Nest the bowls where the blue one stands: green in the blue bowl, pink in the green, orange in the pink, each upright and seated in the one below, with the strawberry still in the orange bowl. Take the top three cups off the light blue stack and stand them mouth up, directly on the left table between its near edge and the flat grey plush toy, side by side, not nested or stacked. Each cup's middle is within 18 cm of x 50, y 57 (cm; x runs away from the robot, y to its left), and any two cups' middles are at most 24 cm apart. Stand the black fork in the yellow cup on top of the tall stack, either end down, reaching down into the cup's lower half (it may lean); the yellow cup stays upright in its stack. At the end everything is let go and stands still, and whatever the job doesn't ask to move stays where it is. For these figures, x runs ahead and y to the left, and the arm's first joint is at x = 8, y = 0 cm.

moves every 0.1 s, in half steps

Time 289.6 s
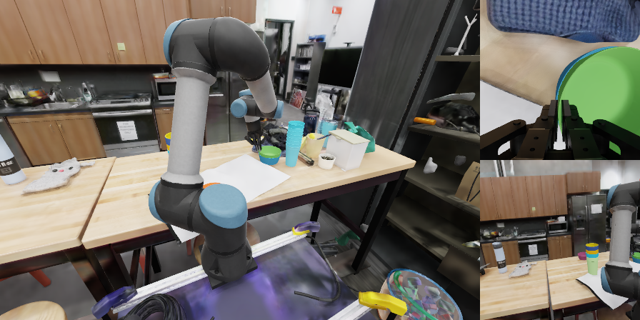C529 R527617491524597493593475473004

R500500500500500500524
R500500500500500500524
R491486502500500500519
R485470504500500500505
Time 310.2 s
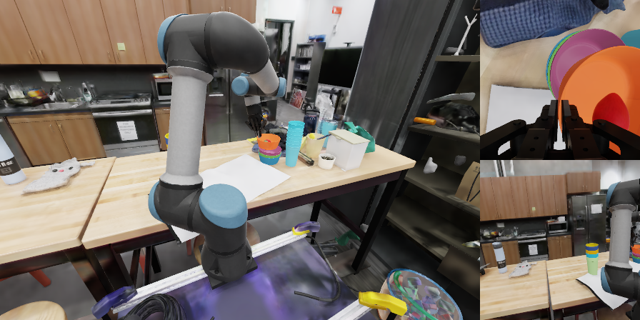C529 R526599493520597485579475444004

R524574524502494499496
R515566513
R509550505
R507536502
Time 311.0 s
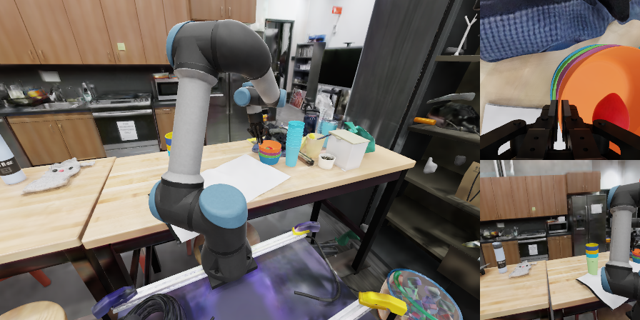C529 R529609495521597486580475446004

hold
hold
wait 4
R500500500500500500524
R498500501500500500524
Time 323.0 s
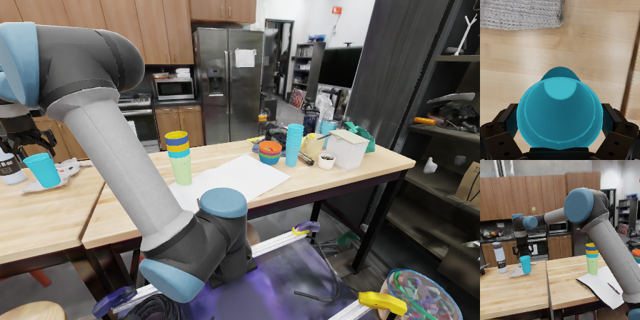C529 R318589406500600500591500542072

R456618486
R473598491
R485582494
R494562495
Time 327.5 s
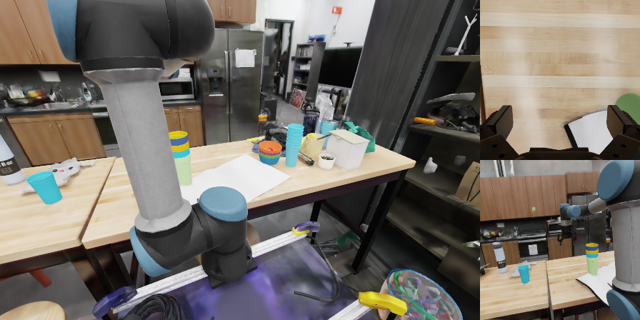C529 R396577442500600500594500535084

R722470583499508498500
R724472579499506498500
R725474574499506498500
R726476570499506498500
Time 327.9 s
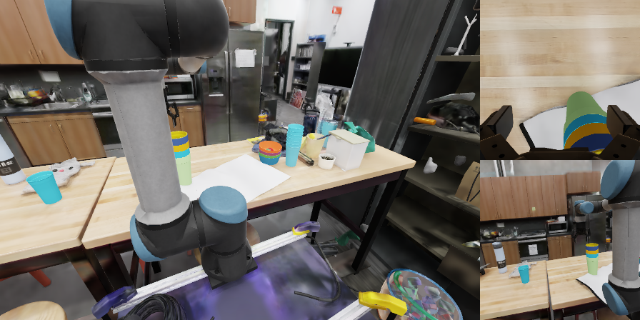C529 R422573453500600500595500532084

R730478564500506500500
R731480559500506500500
R733482555500506500500
R733484549500508500500
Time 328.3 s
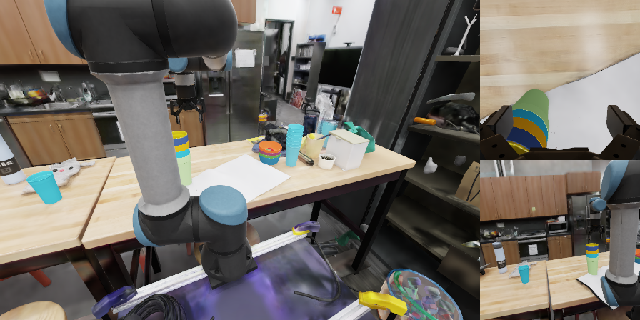C529 R450570460500600500595500530084

R735486545498508501500
R736488539498508501500
R736488537498506501500
R737488534500506500500
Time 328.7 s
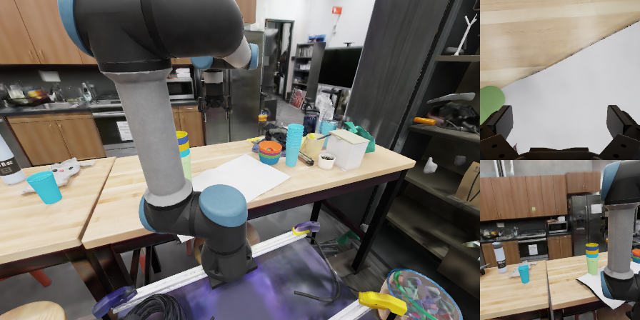C529 R478569466500600500596500527084

R735488532500506500500
R737490531500506500500
R739492530500506500500
R739492530500506500500
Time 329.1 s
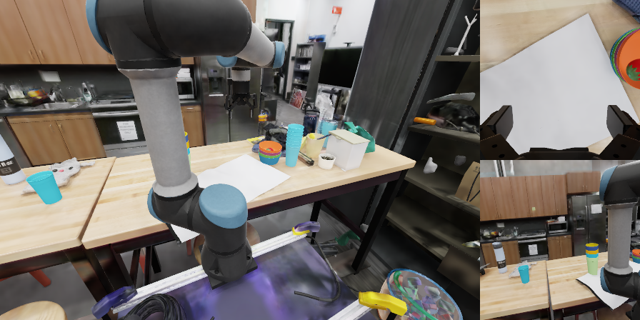C529 R506568470500600500597500524084

R739494530498506501500
R736496529498508501500
R733498529498508501500
R727508528500506500500
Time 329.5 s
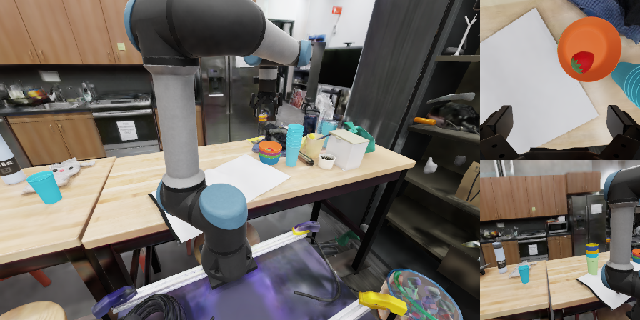C529 R534567473500600500598500521084

R719518527500506500500
R695526523
R674532522500504500500
R638534517
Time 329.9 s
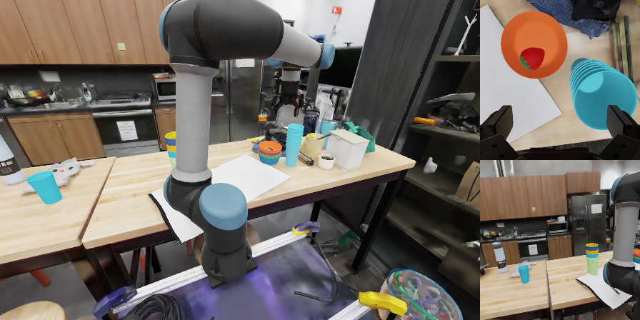C529 R557569476500600500598500519084

R608534515
R571526510
R543518507
R526512505
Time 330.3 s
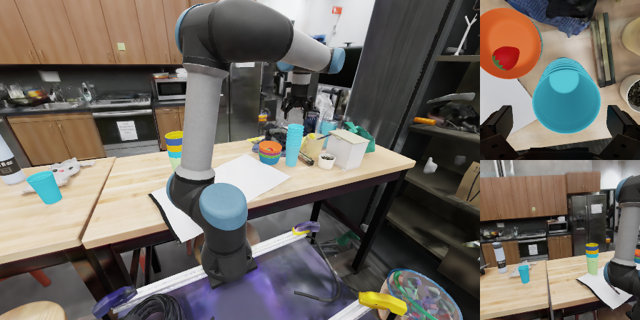C529 R567572477500600500598500519084

R515508503
R508504501
hold
hold
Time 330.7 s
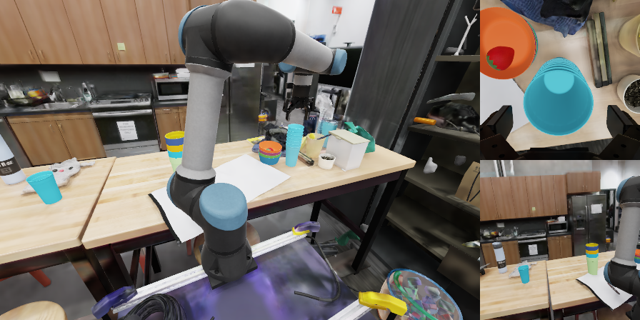C529 R569573477500600500598500519084

hold
R496498501
R496498501
R496498501
R496498501
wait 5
R502508499
R502516499
R502528499
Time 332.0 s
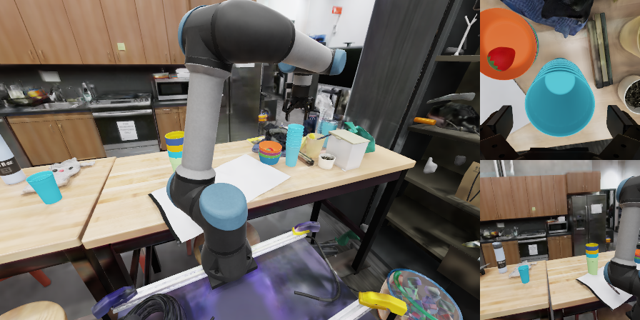C529 R568574478500600500598500519084

R500538497
R500546497
R500552497
R502548499
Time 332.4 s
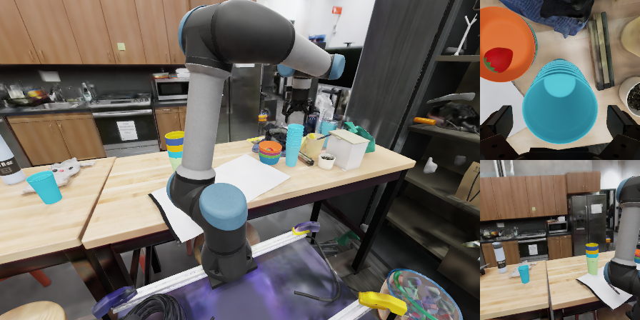C529 R568577478501600501598499519084

R502542499
R502532499
R502524499
R500518497498502501460
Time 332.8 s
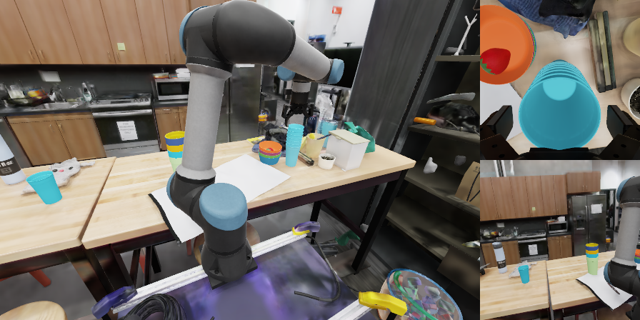C529 R568580478501600501598499519084

R500514497498502501460
R500512497498502501460
R502508499
R502504499498500501460
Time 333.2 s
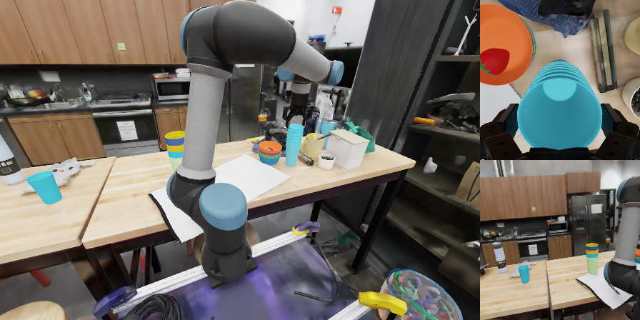C529 R568581478500600501598500518072

R500496500498500501460
R500488500498500501460
R499480498498500501460
R499458498
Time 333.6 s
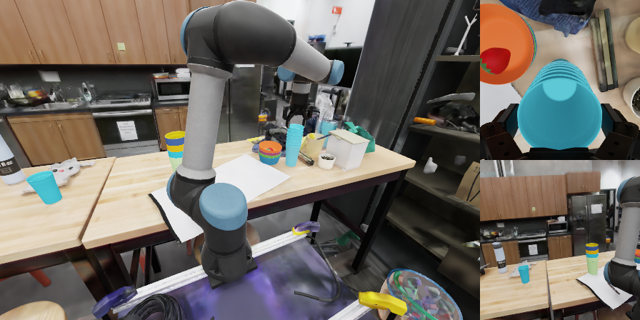C529 R568581477500600500598500518072

R500434500
R500398500
R501368502
R501352502
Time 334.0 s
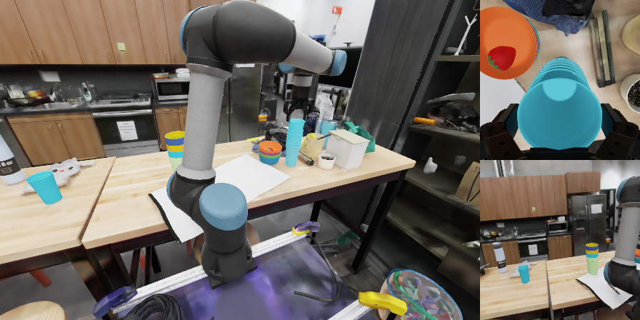C529 R568572478499600499598501518072

R500344500
R500360500
R499376498
R499410498
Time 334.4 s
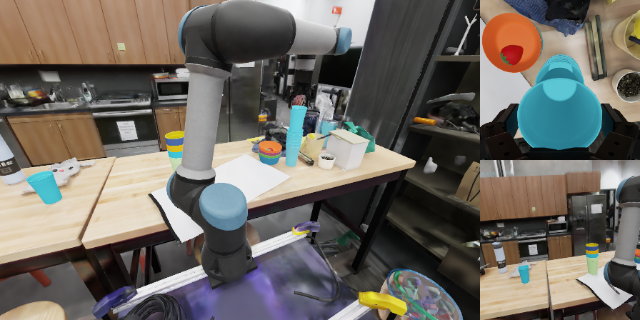C529 R569557478499600499598501518071

R499436498
R499458498
R499472498
R499478498
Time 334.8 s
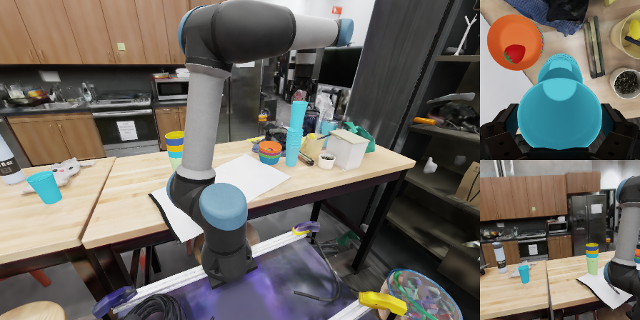C529 R569553478499600499598501518071

R499482498
R499484498
R499488498
R500492500
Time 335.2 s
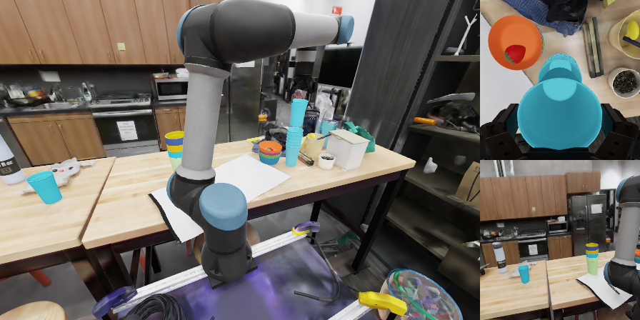C529 R568551478500600500598501518071

R500498500
hold
hold
R500504500
R500504500
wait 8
R484498489
R468496482
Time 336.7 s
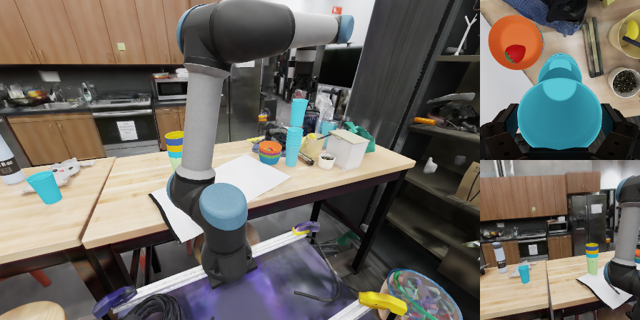C529 R568551477500600500598500518071

R436490464500498500490
R408484447
R369478427502496499490
R340472409502494499490
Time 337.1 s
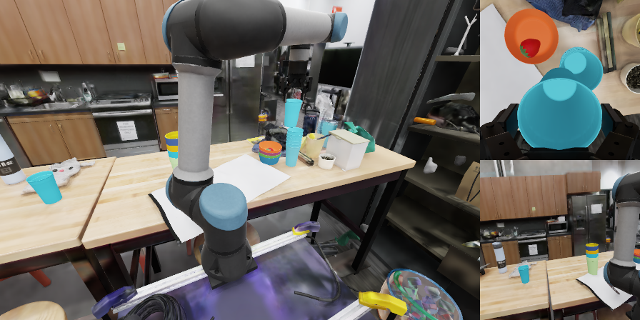C529 R558550472499600499598501519071

R318470396502494499490
R306468387502494499490
R299468382500494500490
R297468382500494500490
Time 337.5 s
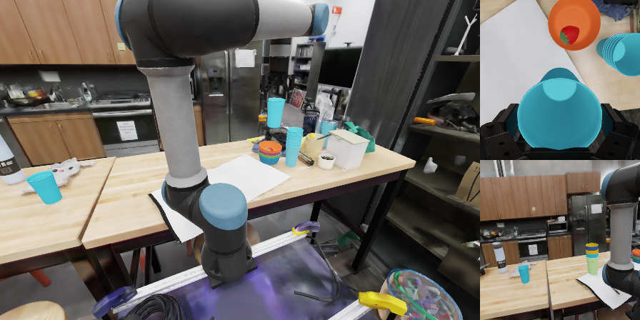C529 R536546459500600500598500522071

R295468380500492500490
R294468379500492500490
R294470379500492500490
R294470379500494500490
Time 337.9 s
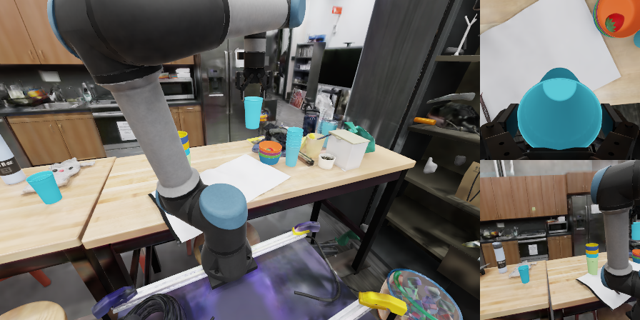C529 R511542445500600500597500525071

R293474380500494500490
R292476383500494500490
R291482384500494500490
R290488387500494500490
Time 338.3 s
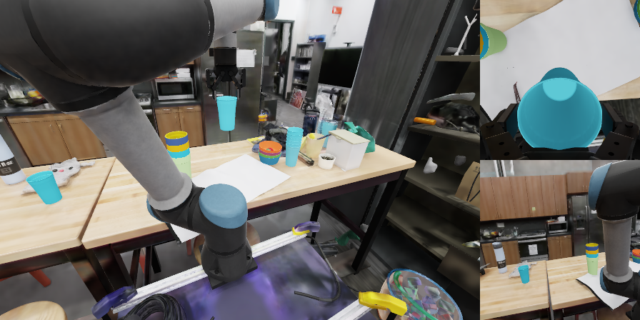C529 R486539432500600500596500527071

R288496391500494500490
R287504395500492500490
R285514399500492500490
R283522403500492500490
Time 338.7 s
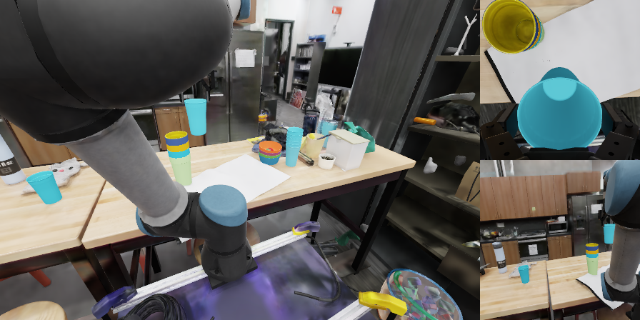C529 R460540420500600499595500530071

R282532409500494500490
R281538414502494499490
R281550420500494500490
R281558424500494500490
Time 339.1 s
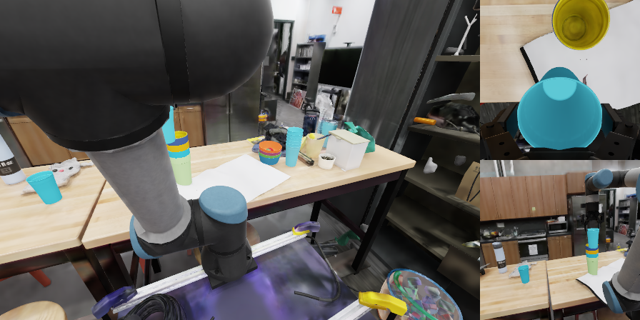C529 R434544410500600500595500533071

R282566431500494500490
R282572434500494500490
R281578440500494500490
R281582443500494500490
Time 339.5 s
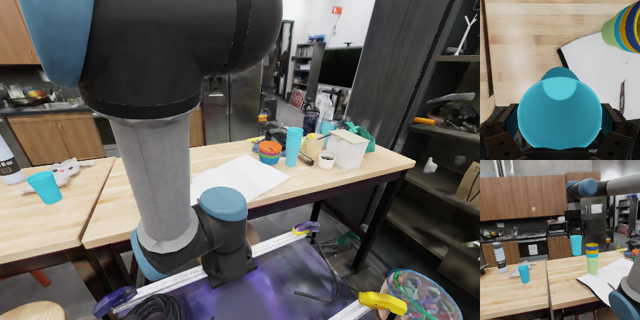C529 R408553402500600499594500535071

R280584445500494500490
R281584447500494500490
R283586449501494502490
R283586449501494502490
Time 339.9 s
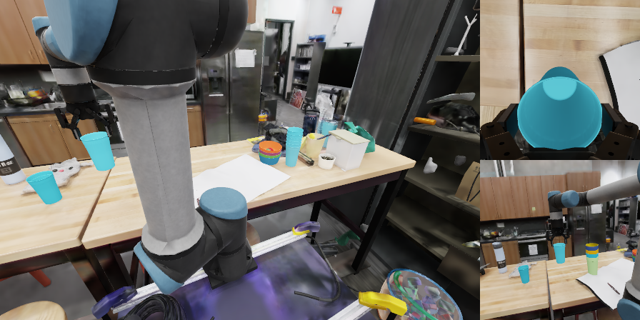C529 R382563396501600499593500537071

R287588451501494502490
R289588451501494502490
R296592453500494500490
R300594455500494500490
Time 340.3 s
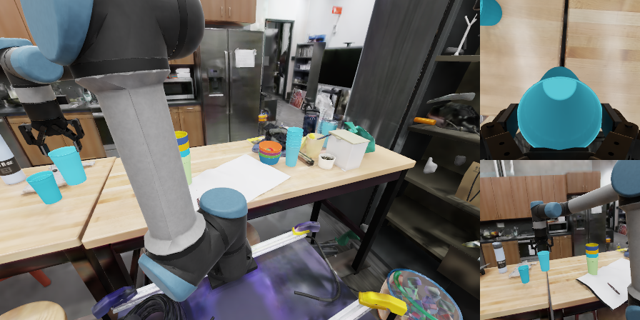C529 R357574391501600500592500540071

R313600458
R322606461500494500490
R346610465
R364612469
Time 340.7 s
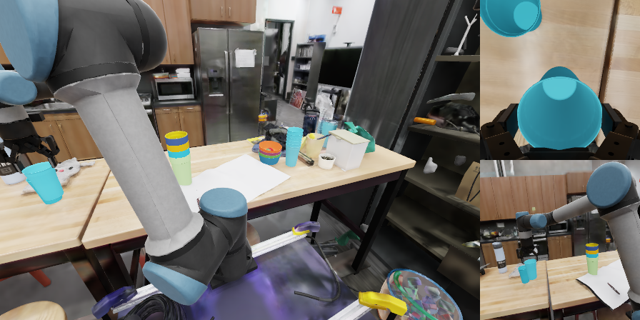C529 R337586386501600500591499542071

R395606475
R417600481
R445584487
R464568493
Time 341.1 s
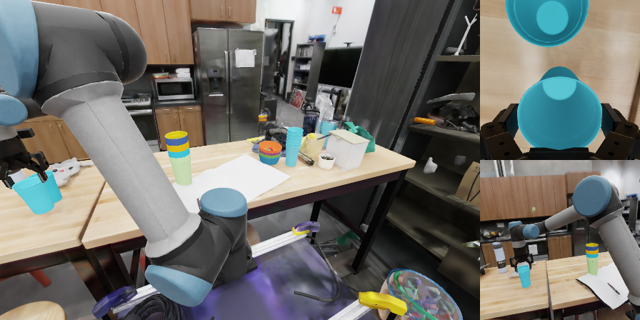C529 R326599384501600500591499542071

R479548496
R487534500
R494522499
R497514500
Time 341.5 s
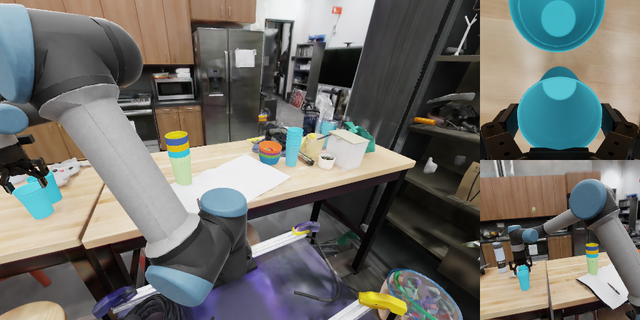C529 R324603383501600500591500542071

R499508498
R499506498
R499504498
hold
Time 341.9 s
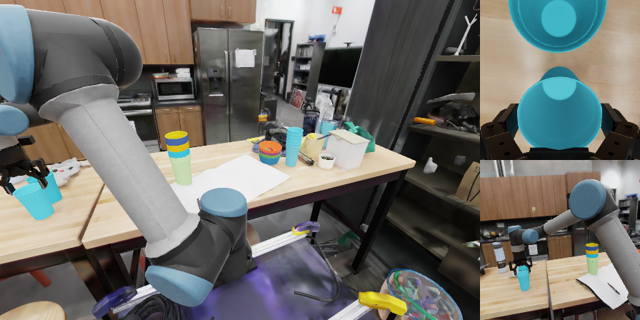C529 R324604383501600500591500542071

hold
hold
hold
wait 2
R500498500500498500514
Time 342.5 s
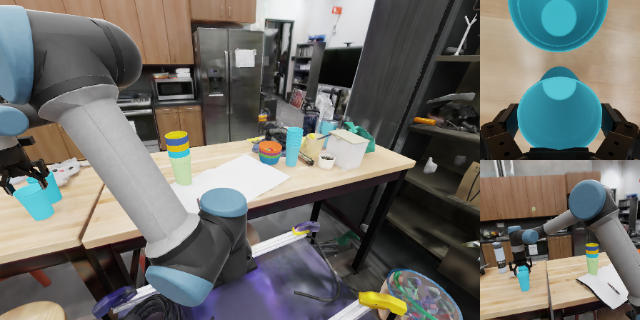C529 R324604383501600500591499542071

R500498500500498500514
R500500500500498500514
R500500500501500502514
R504484502501500502514
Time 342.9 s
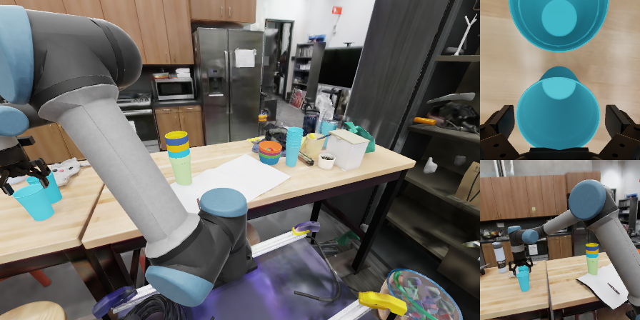C529 R324604383501600500590500543083

R510466503
R532444508
R553428512
R590414521500504500500
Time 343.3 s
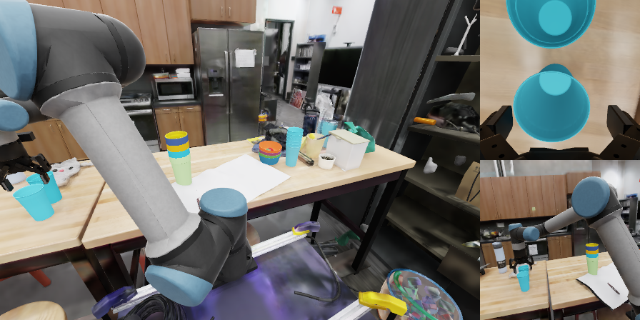C529 R327599384500600500590500543085

R623408528
R659418536
R687432542500506500500
R708450546500506500500
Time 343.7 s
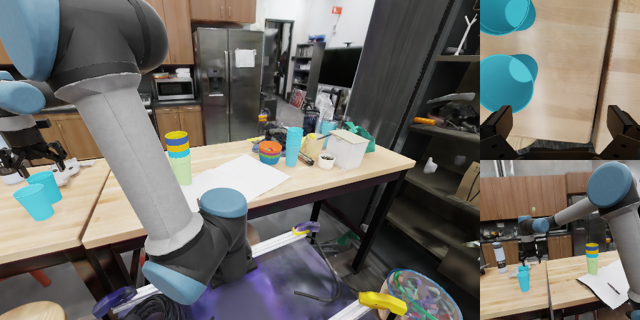C529 R344590388500600500591500542085

R719462547500508500500
R726472547500508500500
R729476547500508500500
R730480549501508502500
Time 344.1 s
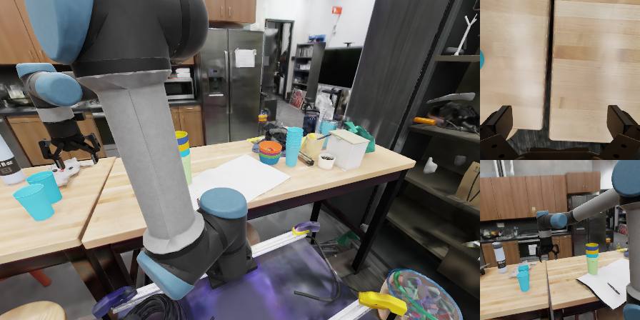C529 R370586394501600500592500539085

R730480549501508502500
R730482549501508502500
R730482549500506500500
R730484549500506500500
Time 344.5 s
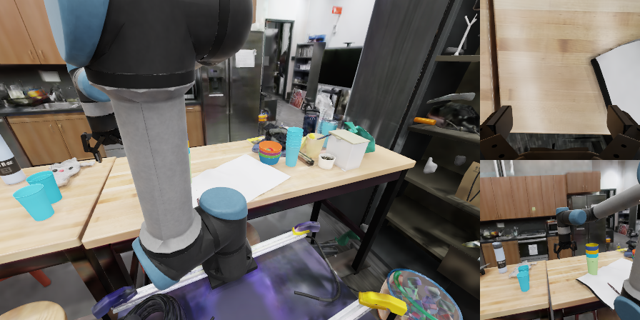C529 R398583400500600500593500536085

R729484550500506500500
R729484553500508500500
R727484557500508500500
R725484561500508500500
